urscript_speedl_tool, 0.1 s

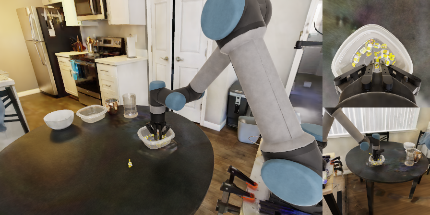R -22 525 784, 0 100 0, 97 0 -22, 12. Camera 551, 0 41 91, 100 1 0

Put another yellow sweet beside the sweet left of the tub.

speedl(in_tool([0.001, -0.002, -0.060, 0.00, 0.00, 0.00]), a=5)
rq_move(254)
